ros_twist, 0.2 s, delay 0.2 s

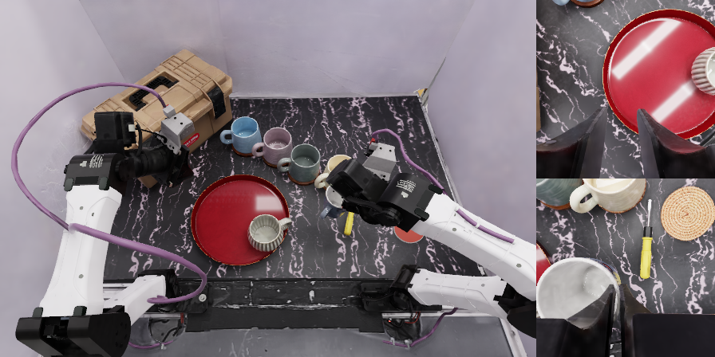R 205 -172 203, 69 -12 -71, -27 -96 -11, 6. L 259 237 261, 57 -51 -65, -67 -74 0, 27. Camera -126 22 852, 51 2 -86, 0 -100 -3

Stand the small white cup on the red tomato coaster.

right_twist: {linear: {x: -0.019, y: -0.136, z: -0.033}, angular: {x: 0.01, y: 0.00, z: -0.45}}
right_gripper: {position: 0.000}
left_twist: {linear: {x: 0.000, y: 0.000, z: 0.000}, angular: {x: 0.00, y: 0.00, z: 0.00}}
left_gripper: {position: 0.027}
